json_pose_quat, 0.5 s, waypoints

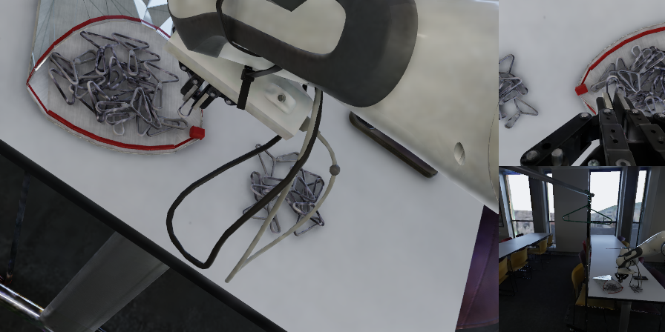R 685 -161 90, 4 -2 -100, 63 77 2, 9. Camera 302 210 696, 38 -52 -76, -22 -85 47
{"arm": {"position": [0.685, -0.161, 0.090], "rotation": [0.024, 0.336, 0.941, 0.000], "gripper": 0.009}}

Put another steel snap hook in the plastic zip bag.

{"arm": {"position": [0.747, -0.111, 0.062], "rotation": [0.043, 0.152, 0.987, -0.003], "gripper": 0.000}}
